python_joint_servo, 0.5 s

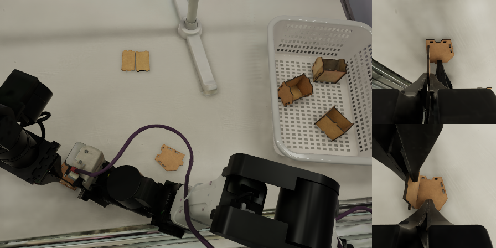R joints 71 121 47 55 3 1, 173 165 21, 36 87 -33, 92 -38 0, 0. L joints -22 76 46 -60 -1 -84, 171 202 65, 0 2 -100, 88 -47 -1, 3. Camera 21 5 719, 37 -9 -93, -2 -100 9
right.servo_j([1.233, 2.112, 0.819, 0.965, 0.055, 0.013])
right.gripper.move(0.000)
left.servo_j([-0.390, 1.331, 0.805, -1.046, -0.024, -1.468])
left.gripper.move(0.003)

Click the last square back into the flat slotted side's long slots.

right.servo_j([1.229, 2.128, 0.817, 0.966, 0.050, 0.016])
left.servo_j([-0.399, 1.323, 0.787, -1.027, -0.036, -1.475])
left.gripper.move(0.000)
